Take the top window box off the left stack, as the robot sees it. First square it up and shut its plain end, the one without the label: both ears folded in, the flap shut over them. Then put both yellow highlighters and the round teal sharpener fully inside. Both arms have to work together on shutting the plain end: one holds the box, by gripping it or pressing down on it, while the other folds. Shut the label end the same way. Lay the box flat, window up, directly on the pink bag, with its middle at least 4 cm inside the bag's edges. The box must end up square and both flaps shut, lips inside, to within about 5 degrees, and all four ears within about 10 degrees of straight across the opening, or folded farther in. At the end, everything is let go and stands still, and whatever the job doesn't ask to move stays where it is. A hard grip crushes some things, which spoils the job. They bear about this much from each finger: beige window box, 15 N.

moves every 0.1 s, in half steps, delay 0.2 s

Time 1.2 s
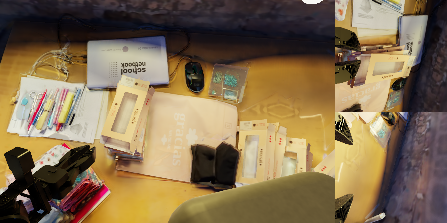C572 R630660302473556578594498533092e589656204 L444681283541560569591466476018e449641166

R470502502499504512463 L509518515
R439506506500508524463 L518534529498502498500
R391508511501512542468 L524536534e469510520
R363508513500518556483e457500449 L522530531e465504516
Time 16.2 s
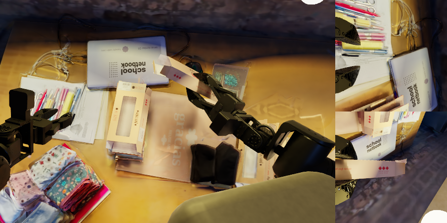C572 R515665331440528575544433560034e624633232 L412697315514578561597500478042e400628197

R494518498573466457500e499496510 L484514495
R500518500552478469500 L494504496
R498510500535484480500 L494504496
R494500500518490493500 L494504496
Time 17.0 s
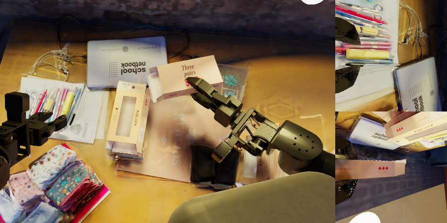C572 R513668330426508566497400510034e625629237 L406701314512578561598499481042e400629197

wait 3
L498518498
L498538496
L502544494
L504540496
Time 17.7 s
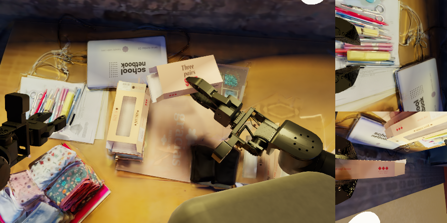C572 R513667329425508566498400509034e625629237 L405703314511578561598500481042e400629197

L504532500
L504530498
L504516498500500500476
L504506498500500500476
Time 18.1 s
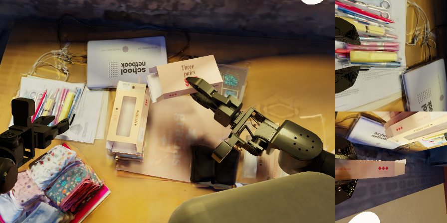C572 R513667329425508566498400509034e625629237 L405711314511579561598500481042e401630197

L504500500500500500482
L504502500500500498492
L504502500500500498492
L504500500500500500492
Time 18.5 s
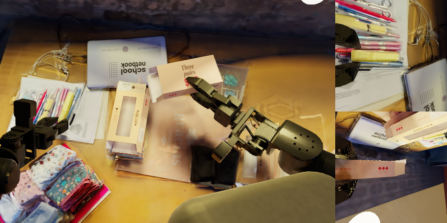C572 R513667329425508566498400509034e625629237 L405712314511579560598500481027e402631197

hold
hold
hold
hold
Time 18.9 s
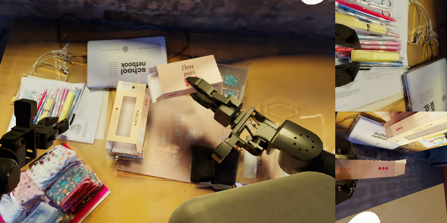C572 R513667329425508566498400509034e625629237 L406712314511579560598500481027e402631197

L500474504
L500448506
L505420516502506500490
L513408519504512502490
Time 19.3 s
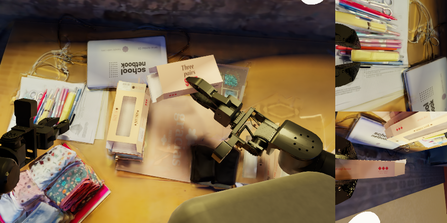C572 R513667329425508566498400509034e625629237 L407710313512579559598499481027e401630198

L545408519504532502490
L575412517502550502490
L595418516500564502490
L605422515500572502490
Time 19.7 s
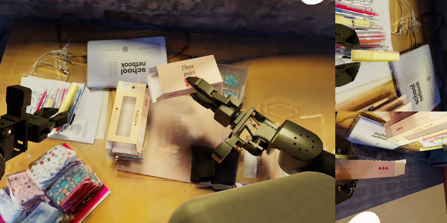C572 R513667329425508566498400509034e625629237 L414693316522579557594498466027e396623201

L608426507496574504490e459414586
L608426503494576504490e467398604
L600432504496568502490
L548458499494542504490
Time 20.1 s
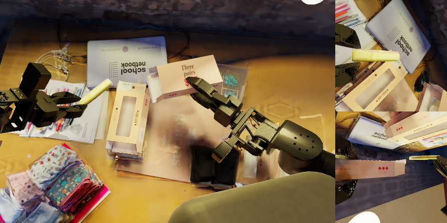C572 R513667329425508566498400509034e625629237 L437677317548579537565496424027e387607215

L527470490490538507490
L534472496494530504490
L558460510498526496490
L546464503496528498490
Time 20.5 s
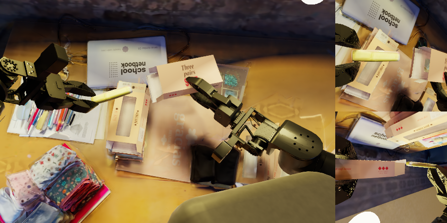C572 R513667329425508566498400509034e625629237 L448669316555582514536492407027e386598229

L530478504498518498490
L510492505
hold
hold
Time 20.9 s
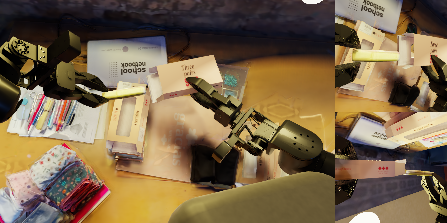C572 R513667329425508566498400509034e625629237 L456663316558581504521490403027e389605236

hold
L518506503502498498490
L538512506
L552512505
L554508509
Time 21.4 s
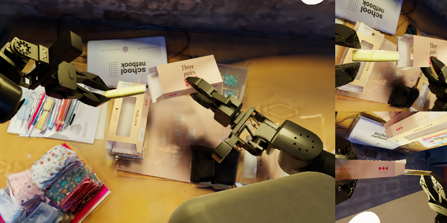C572 R513667329425508566498400509034e625629237 L458664317558581505522490403027e390607237

L556504510
L556504510
L569504514500500496490
L581504517
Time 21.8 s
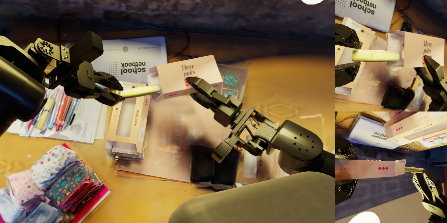C572 R513667329425508566498400509034e625629237 L468666318558581505522490403027e395613242

L585504517502502494490
L583504517502502494490
L561510512500500494490
L548512507502500494490
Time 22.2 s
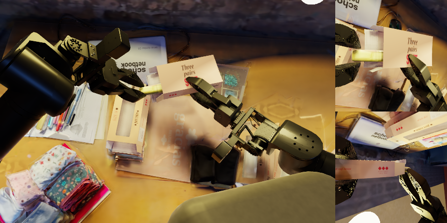C572 R513667329425508566498400509034e625629237 L483667322561579506522490403027e402620249

L522510505502498498514e518522501
L508506499500500500508e510514499
L502500498498500498505
hold
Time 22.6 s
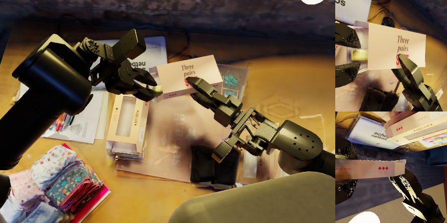C572 R513667329425508566498400509034e625629237 L491670323562578507522491403031e407624252

hold
hold
hold
L482478499
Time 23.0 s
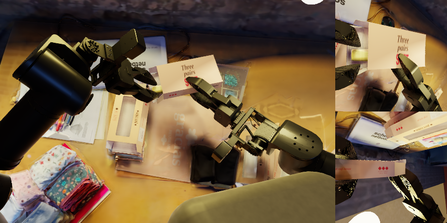C572 R513667329425508566498400509034e625629237 L491670323563578506522490403034e407624252

L462456498
L418466499506486502507
L388488497508474501507
L364524489508464501505
L354542491510458501500
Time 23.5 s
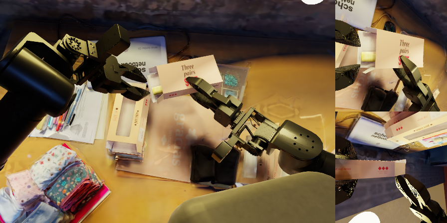C572 R513667329425508566498400509034e625629237 L481664322563577511527491404037e402622246

L353554485506458500500e476514366
L353554483506458500500e498528372
L357556479506456498500
L357556477506454498500
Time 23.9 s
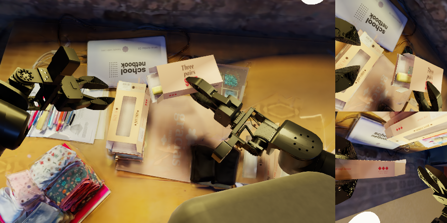C572 R513667329425508566498400509034e625629237 L453672321557575533552497415040e394622222

L357560473502454500500
L360560469502454500500
L362560467500454500500
L362564463498454500500
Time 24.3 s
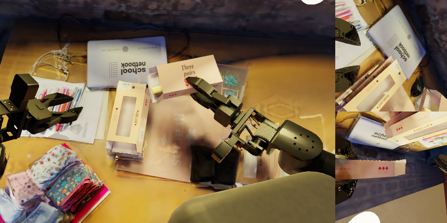C572 R513667329425508566498400509034e625629237 L426683316545573552576500435040e399629201

L368560466500456500500
L372560464500456500500
L404546472500468500500
L431532480500478500500
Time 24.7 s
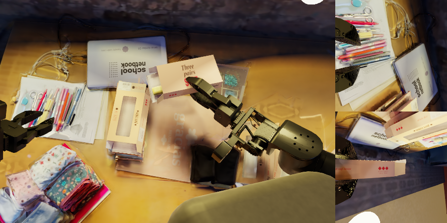C572 R513667329425508566498400509034e625629237 L399695310526573563592500462040e406633191

L464514494500488500500e514514501
L486504499e510510505
L500498504
hold
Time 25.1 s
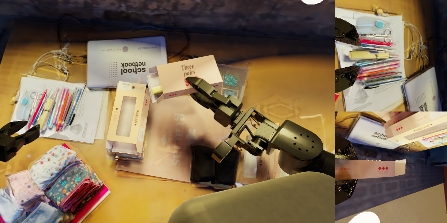C572 R513667329425508566498400509034e625629237 L387701306517573566597500475040e410636189

hold
L500518502
L498536504
L502544500
L502540500
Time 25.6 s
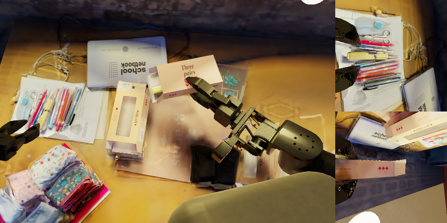C572 R513667329425508566498400509034e625629237 L386702307517573566597500475040e411637190

L502534500
L502530500
L502518500500500500473
L502508500500500500473
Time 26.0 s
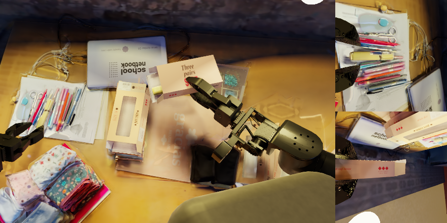C572 R513667329425508566498400509034e625629237 L386709307517573566597500475040e412639191

L500502500500500500479
L500502500500500500491
L500502500500500500491
L502502498500500500491
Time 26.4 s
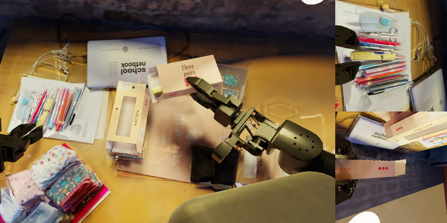C572 R513667329425508566498400509034e625629237 L386710307517573566597500475023e412639191

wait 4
L502474502
L502448506
L507420514502506502490
L515410519502508502490
L553418525502520502490
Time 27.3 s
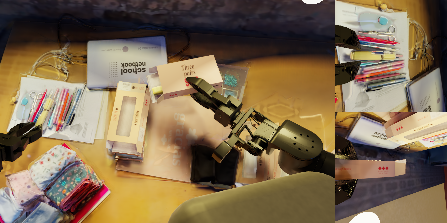C572 R513667329425508566498400509034e625629237 L388705307518573566597499475023e411638191

L584428529502530502490
L612440529502540500490
L624448528502544500490
L628450528500546500490
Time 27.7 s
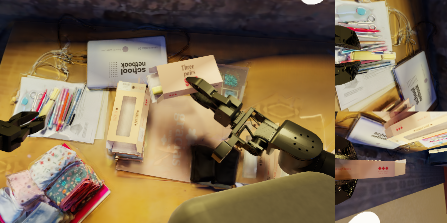C572 R513667329425508566498400509034e625629237 L400691312528573562592500460023e406634193

L626448530498548500490
L616440531496556502490
L608434531494562502490e451446607
L588428534492566503490e456430625
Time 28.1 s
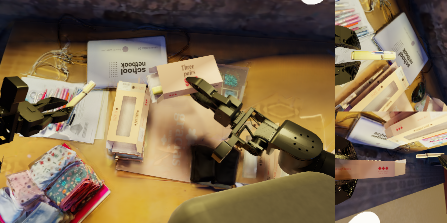C572 R513667329425508566498400509034e625629237 L426681316547573548573498432023e399628203

L578426533490568501490
L548440527492554503490
L527458522494538504490
L513478513498518502490
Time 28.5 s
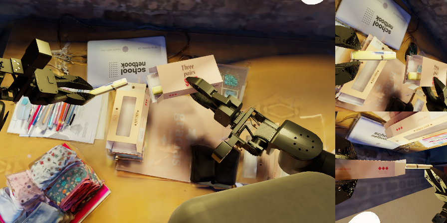C572 R513667329425508566498400509034e625629237 L445667321563575517534492406023e391616226

L505490510
hold
hold
L500496502
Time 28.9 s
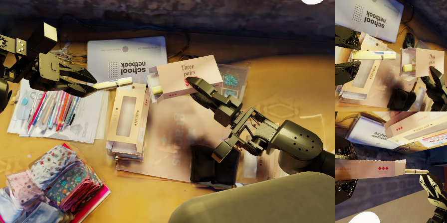C572 R513667329425508566498400509034e625629237 L448664323564577508523491403023e392614235

L500496502
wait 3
L524502508
L547504513498500500490
L563506512
L561506512
L557508512
